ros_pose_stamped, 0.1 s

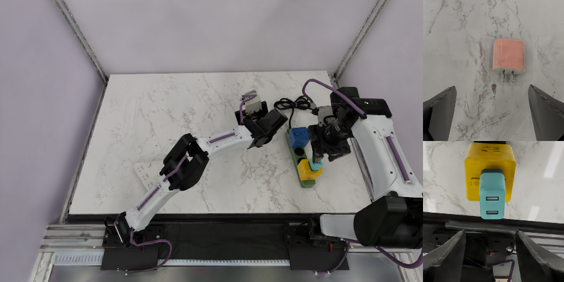R 215 -318 177, 15 2 -99, 13 -99 0, 48. L 440 -118 85, 90 16 -41, 27 -94 21, 68. Camera -111 15 855, 50 3 -87, 1 -100 -3
right_pose: {position: {x: 0.2153, y: -0.3184, z: 0.1769}, orientation: {x: -0.995, y: -0.066, z: -0.078, w: 0.005}}
right_gripper: {position: 0.0481}
left_pose: {position: {x: 0.4404, y: -0.1180, z: 0.0846}, orientation: {x: 0.821, y: 0.171, z: 0.544, w: 0.014}}
left_gripper: {position: 0.0683}

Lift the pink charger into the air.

right_pose: {position: {x: 0.2150, y: -0.3188, z: 0.1769}, orientation: {x: -0.995, y: -0.063, z: -0.078, w: 0.005}}
left_pose: {position: {x: 0.4653, y: -0.1390, z: 0.1023}, orientation: {x: 0.767, y: 0.104, z: 0.632, w: -0.042}}
left_gripper: {position: 0.0691}
